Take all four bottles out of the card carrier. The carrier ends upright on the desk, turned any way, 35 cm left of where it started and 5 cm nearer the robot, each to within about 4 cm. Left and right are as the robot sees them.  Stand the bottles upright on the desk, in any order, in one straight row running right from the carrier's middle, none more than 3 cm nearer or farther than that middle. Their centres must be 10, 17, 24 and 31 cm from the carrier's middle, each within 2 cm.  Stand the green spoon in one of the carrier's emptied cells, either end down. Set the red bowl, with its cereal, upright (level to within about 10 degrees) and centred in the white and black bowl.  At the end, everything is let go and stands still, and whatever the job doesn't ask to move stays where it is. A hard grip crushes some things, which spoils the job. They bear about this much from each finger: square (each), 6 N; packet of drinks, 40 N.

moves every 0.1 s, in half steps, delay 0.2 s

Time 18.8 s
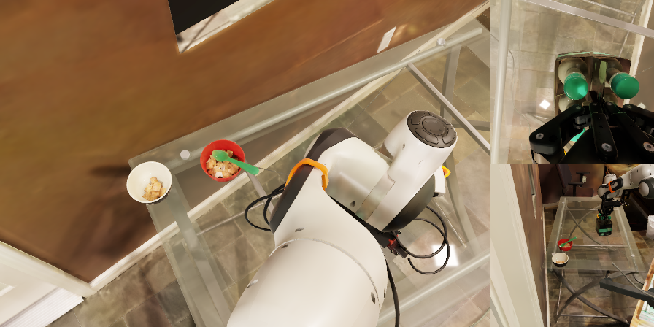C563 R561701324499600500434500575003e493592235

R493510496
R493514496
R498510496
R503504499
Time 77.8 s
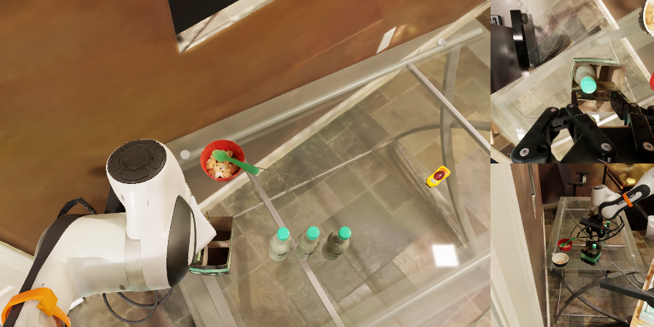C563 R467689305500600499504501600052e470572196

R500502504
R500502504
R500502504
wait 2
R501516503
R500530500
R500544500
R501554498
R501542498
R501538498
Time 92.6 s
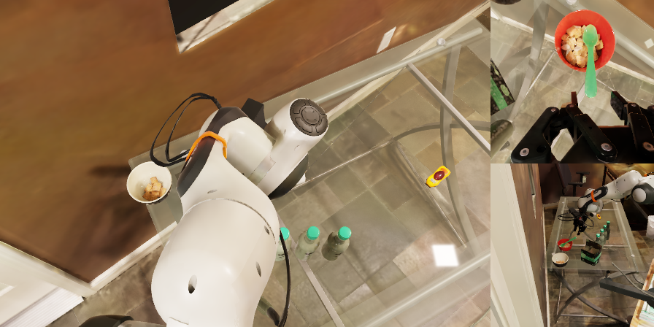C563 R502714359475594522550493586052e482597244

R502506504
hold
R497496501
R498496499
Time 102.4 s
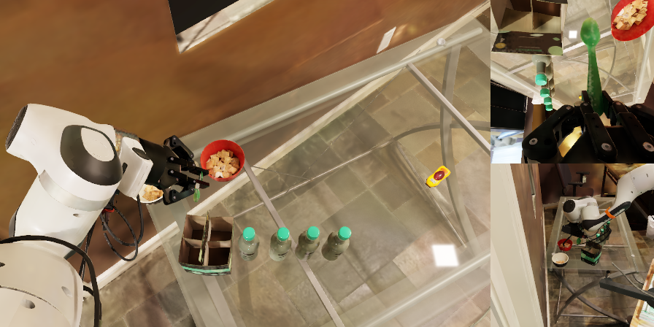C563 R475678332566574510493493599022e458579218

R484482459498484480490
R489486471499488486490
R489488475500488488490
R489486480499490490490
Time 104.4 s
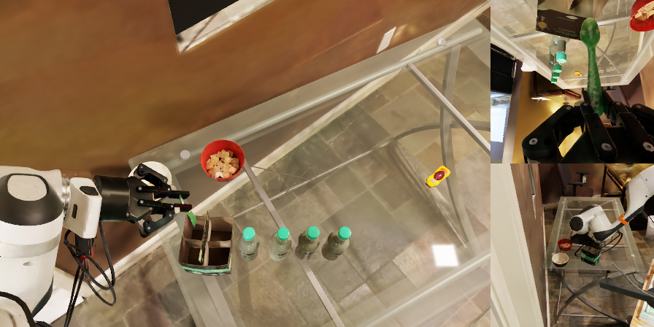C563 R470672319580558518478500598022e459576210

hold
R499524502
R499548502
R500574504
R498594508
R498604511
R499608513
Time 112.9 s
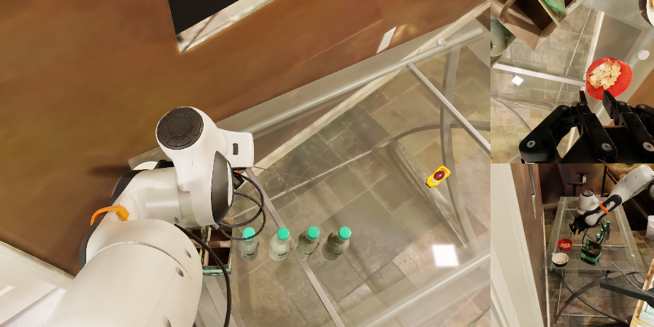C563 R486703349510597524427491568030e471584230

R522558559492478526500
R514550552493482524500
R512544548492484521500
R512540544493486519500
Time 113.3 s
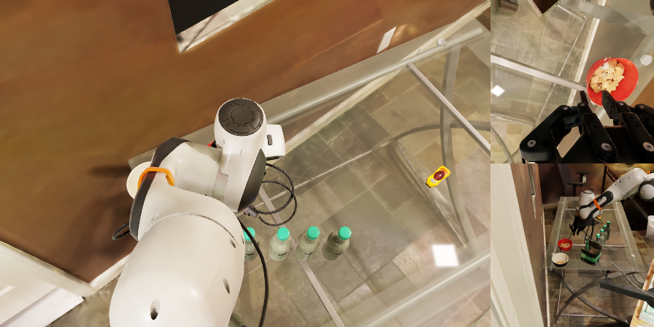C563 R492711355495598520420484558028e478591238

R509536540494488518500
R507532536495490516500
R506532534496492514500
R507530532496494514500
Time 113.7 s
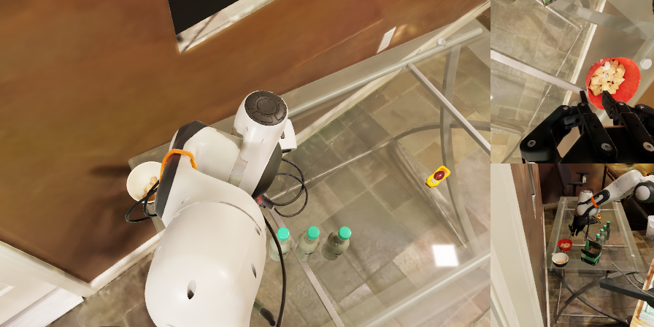C563 R494714358487598516417480552028e482596243

R508530530496494514500
R509530528496494514500
R507526527497496512500
R505522524498498511500
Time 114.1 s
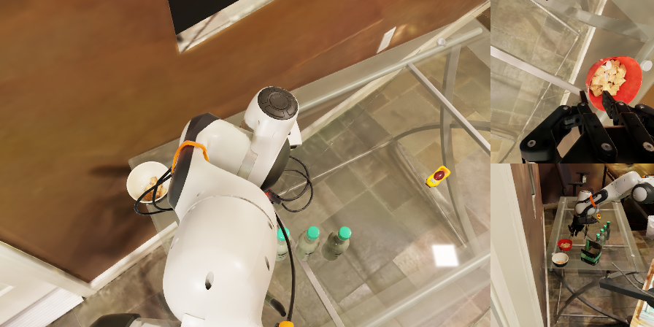C563 R495716360483598513416478549028e485599245

R500518521499500509500
R497516517499500509500
R497514517500502507500
R498514515500502507500
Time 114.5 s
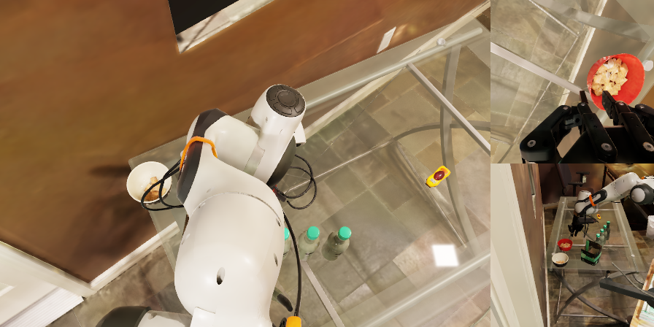C563 R496718361481597512415477548028e487601247

R502514513499502506500
R502512508
R501506505
R500502504
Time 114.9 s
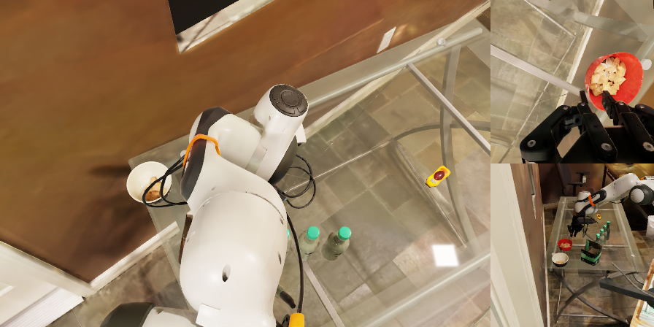C563 R496719362478597512416475549028e487603248

R497498501
R497496498
R498496496
R500498496
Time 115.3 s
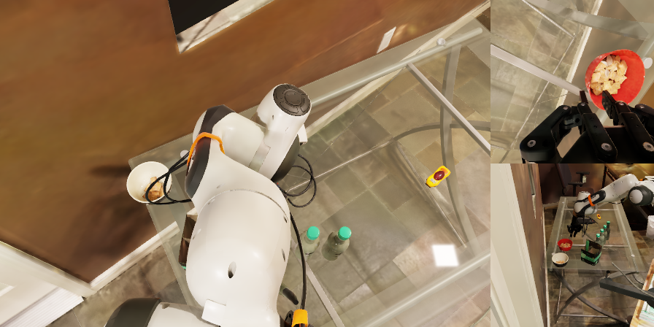C563 R496720363477597512417474549028e488605249

R500498496
R500498496
R500498496
R500498496
R500498496
R500498496
R500498496
R500498496
R500498496
R500498496
R500498496
R500500496
R500500496
R500502496
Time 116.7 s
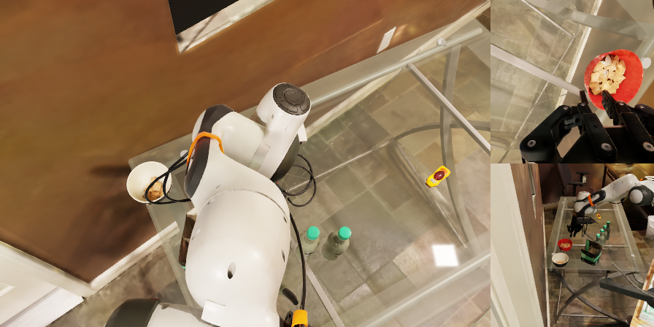C563 R496719363477597512417474549028e488604249

hold
hold
R498512503
R494526506
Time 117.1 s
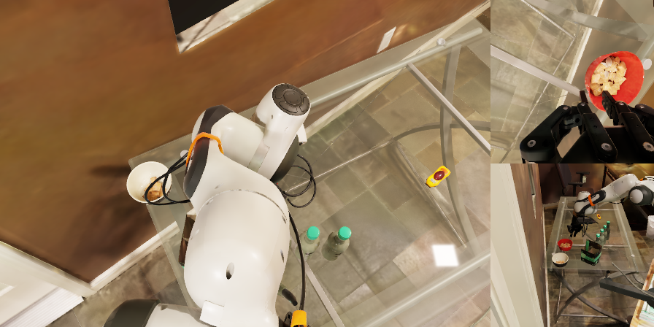C563 R496719363477597512416474549028e488604249

R491538508
R490548513
R494542518
R497544521
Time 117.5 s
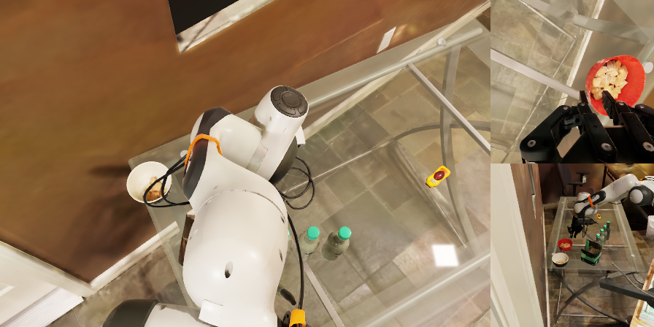C563 R495721361477597510416475548028e488604249

R499542522
R499540522505502499500
R500532523505502499500
R499530522
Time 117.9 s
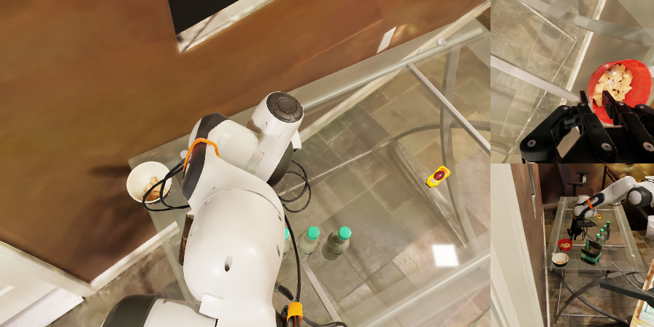C563 R493726361477597510416475548028e487606250

R499530522
R499530522
R499534522
R500532523
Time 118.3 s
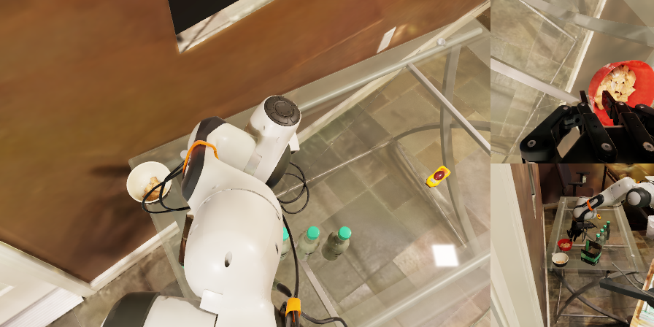C563 R493728361477597510416475548028e487607251

R500526523
R502520524
R502516524
R502514524
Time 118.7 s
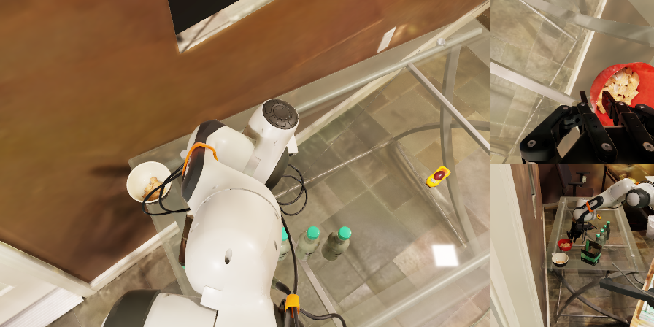C563 R492731361478597510416475548028e487608252

R501512522
R501510519
R501506514
R499502509
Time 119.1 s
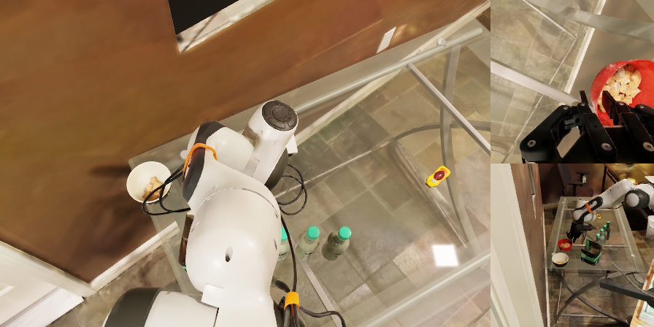C563 R493732363478597512416475549028e487610253

R500498504
hold
R498496496
R498498496
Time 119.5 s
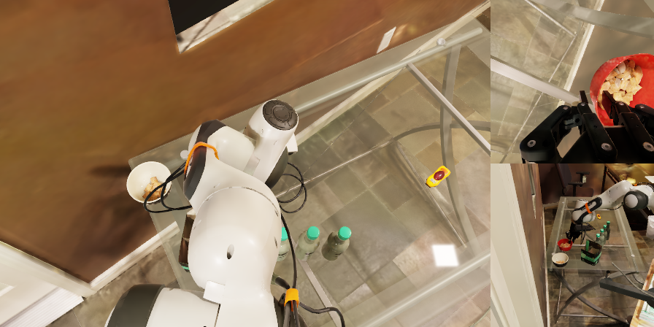C563 R493733365478597513416475549028e488611254

R499498495
R499498495
R499498495
R499498495
R499498495
R499498495
R499498495
R499498495
R499498495
R499498495
R499498495
R499498495
R500498496
R500498496500500500472
R500498496500500500472
R499498497500500500476
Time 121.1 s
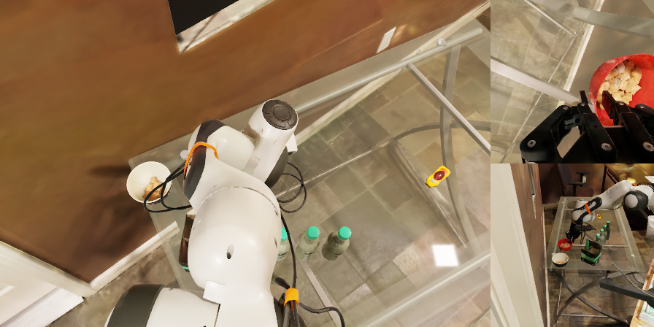C563 R493733365478597512416475549027e488611254

R501498498500500500485
R501498498500500500495
R501500498500500500495
R502500501500500500495
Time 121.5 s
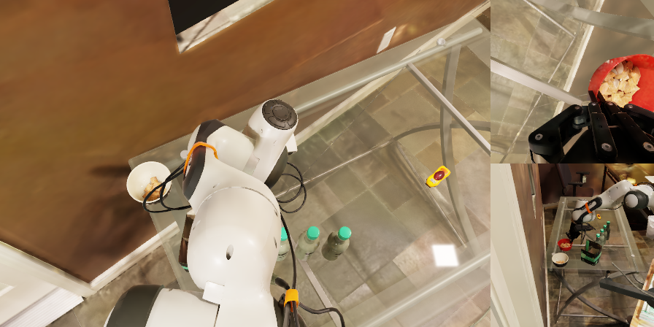C563 R493733364478597512416475549005e488611254

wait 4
R499476502
R499454502
R493430500500496500495
R486414496500492500495
R468406491500480500495
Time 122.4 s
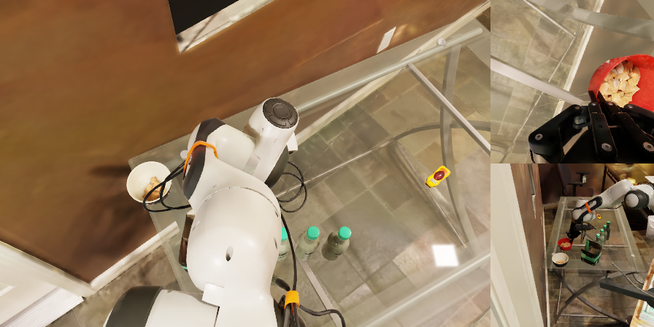C563 R493730364478597512416474548005e487609253

R452404486500468500495
R435422481501458498495
R425440478500454496495
R445466480500464496495
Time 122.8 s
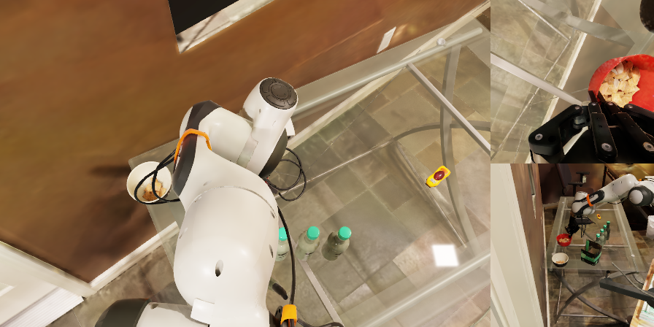C563 R487716364475596511413473541005e486604249

R440484479501464494495
R436496479501460494495
R442500480501464494495
R435502481501462494495
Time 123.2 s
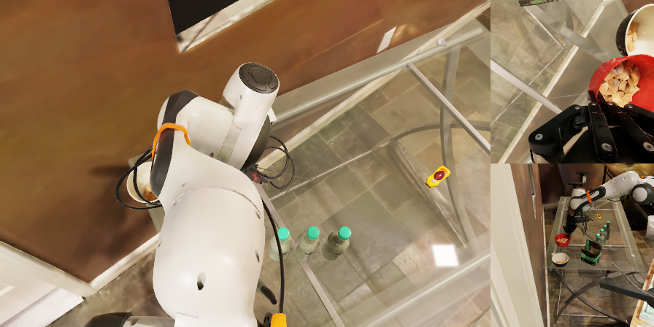C563 R476709362472596506407472525005e483600247

R428502481501458494495
R442502485501464494495
R443504486501468494495
R451506488501472494495
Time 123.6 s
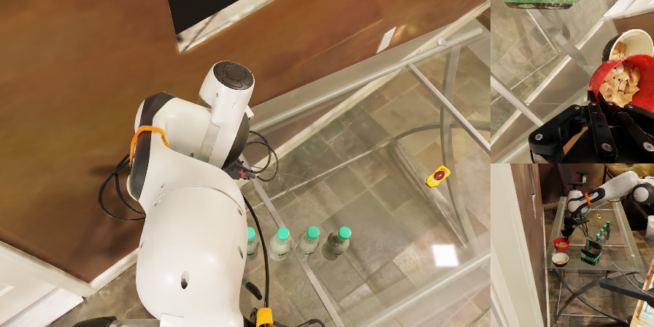C563 R464709359472596501404472508005e481599247

R459508488501474494495
R466508492501478494495
R480506495501484494495
R485506498503486495495
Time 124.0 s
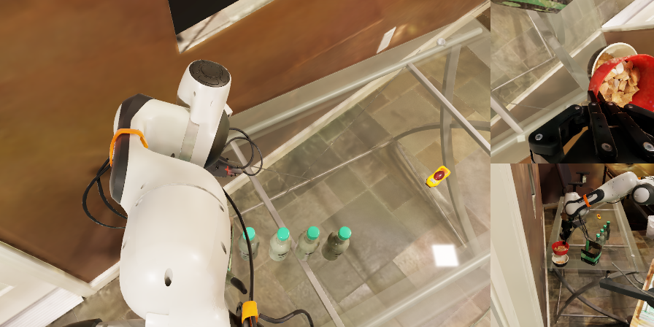C563 R455710357472596498404472496005e479599247

R489508498503486495495
R491510499503486495495
R490510501501486494495
R488510500501486494495
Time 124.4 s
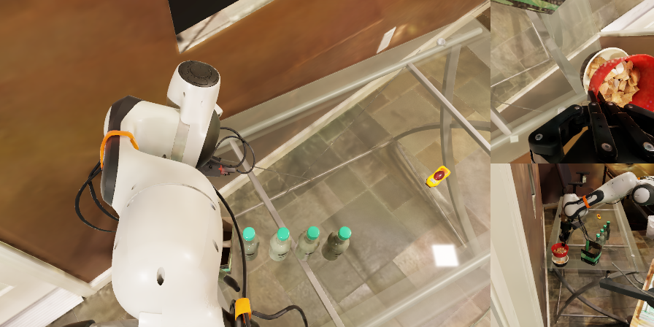C563 R451710356472596497405472491005e477599247

R487510502503486495495
R488512505503488495495
R494510506503490495495
R500510507503492495495
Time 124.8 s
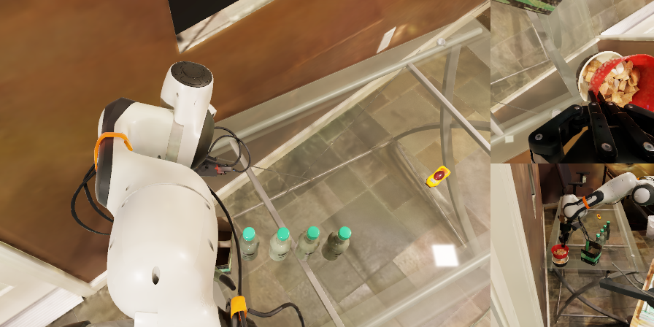C563 R449711354472596495405472487005e477599247

R504510509503494495495
R507510508502494497495
R508510509502494497495
R507510511502496497495
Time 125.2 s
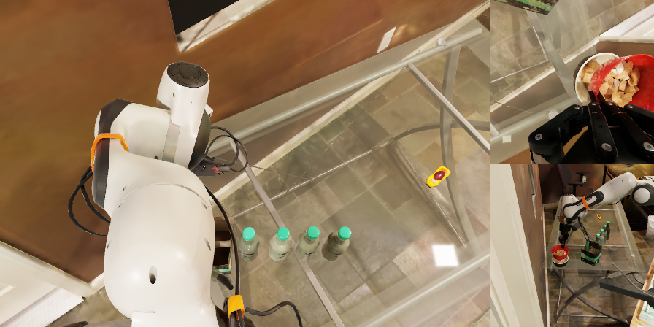C563 R447711354472596495405472486005e476599247

R506508510
R506508510
R503506511
R502502513
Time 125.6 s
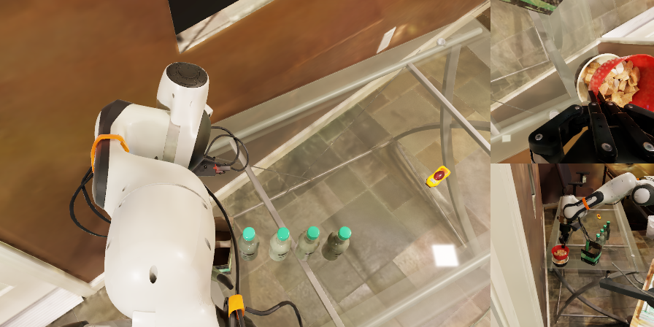C563 R448711354474596495405473484005e476599247

R500500512
R500500512
R499500506
R498500503
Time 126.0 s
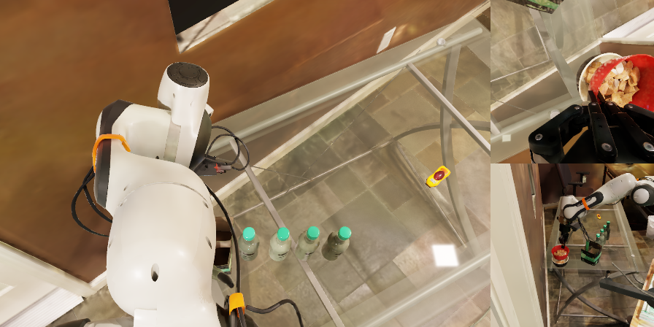C563 R449712355474596495405473484005e476600248

hold
hold
hold
hold
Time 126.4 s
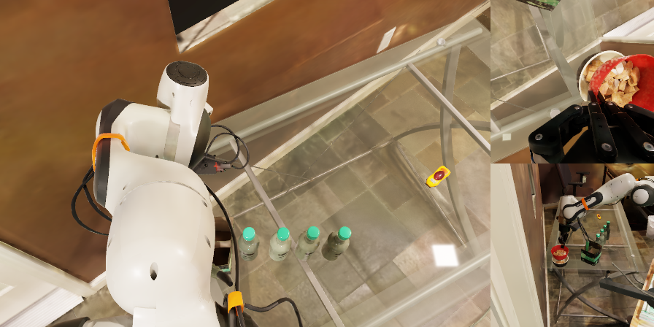C563 R448712355474596495405474483005e476601248

R501514498
R501528498
R499538497
R498540496
R499536495
R499524495
R500518496
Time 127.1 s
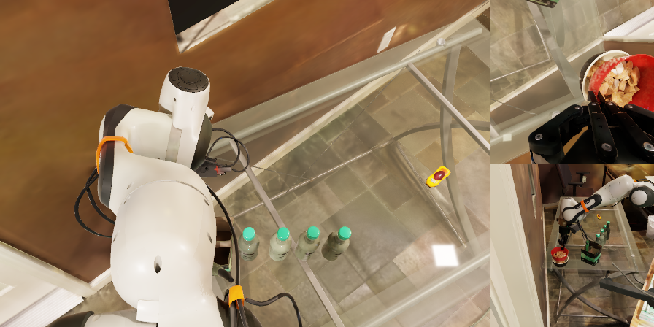C563 R448717356474596495405474484005e476602250

R500514496
R501516494
R501518494
R501518494
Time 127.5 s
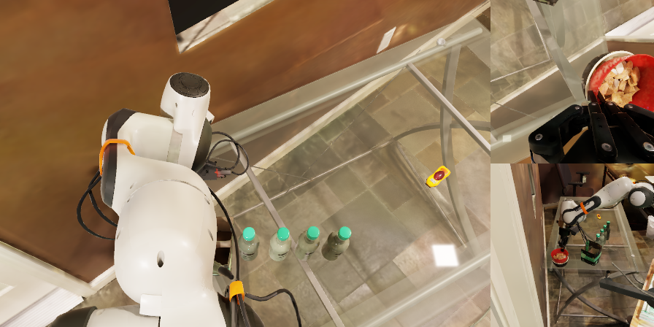C563 R448720356474596495405473484005e476604251

R501514494
R501510494
R501504494
R500502496
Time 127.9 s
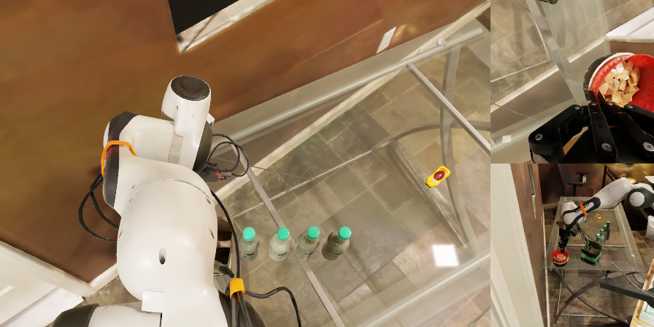C563 R448722356474596495405473484005e476605251

R500500496
R500500496
R501500494
R501500494
R501500494
R501500494
R501498494
R500498496
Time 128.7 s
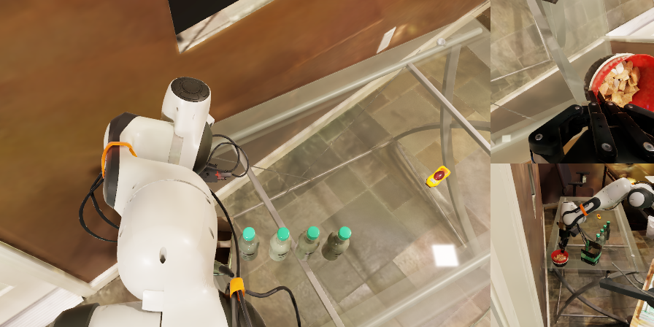C563 R448723356474596495405473484005e476605252

R500496496
R500496496
R500496496
R500496496
R500496496
R500496496
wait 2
